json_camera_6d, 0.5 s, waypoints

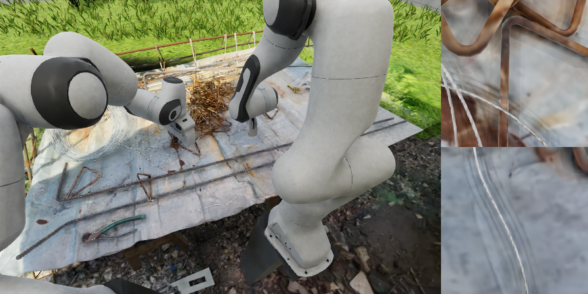R 135 -91 958, 9 66 75, -6 -74 66, 15. L -194 -35 909, -10 70 70, 73 53 -43, 20. Camera 708, 1 -63 -77
{"right": {"position": [0.135, -0.091, 0.958], "rotation": [-0.995, 0.101, 0.026, -0.059, -0.745, 0.665], "gripper": 0.015}, "left": {"position": [-0.194, -0.035, 0.909], "rotation": [0.676, -0.468, 0.570, 0.730, 0.534, -0.427], "gripper": 0.020}}

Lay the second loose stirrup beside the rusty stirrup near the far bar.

{"right": {"position": [0.136, -0.091, 0.971], "rotation": [-0.994, 0.103, 0.023, -0.063, -0.758, 0.649], "gripper": 0.018}, "left": {"position": [-0.191, -0.038, 0.922], "rotation": [0.687, -0.478, 0.548, 0.722, 0.536, -0.437], "gripper": 0.022}}
